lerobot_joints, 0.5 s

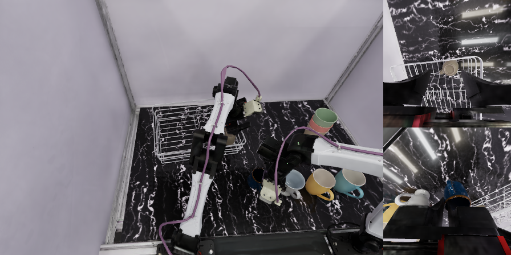R joints 53 104 82 -62 -12 -97, 214 -12 103, -11 20 -97, 49 86 13, 10. L joints -21 136 135 -69 30 68, 472 63 142, 10 -57 -81, -99 4 -16, 88. Camera -115 290 836, 64 -3 -77, -5 -100 0
{"right_j1.pos": 53.3, "right_j2.pos": 104.1, "right_j3.pos": 81.7, "right_j4.pos": -62.3, "right_j5.pos": -12.1, "right_j6.pos": -96.8, "right_grip.pos": 11, "left_j1.pos": -21.3, "left_j2.pos": 136.4, "left_j3.pos": 135.3, "left_j4.pos": -68.6, "left_j5.pos": 29.9, "left_j6.pos": 68.4, "left_grip.pos": 100}

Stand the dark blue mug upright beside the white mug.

{"right_j1.pos": 53.3, "right_j2.pos": 104.8, "right_j3.pos": 80.6, "right_j4.pos": -66.6, "right_j5.pos": -11.6, "right_j6.pos": -97.4, "right_grip.pos": 0, "left_j1.pos": -21.5, "left_j2.pos": 138.4, "left_j3.pos": 135.3, "left_j4.pos": -69.8, "left_j5.pos": 27.9, "left_j6.pos": 68.7, "left_grip.pos": 100}
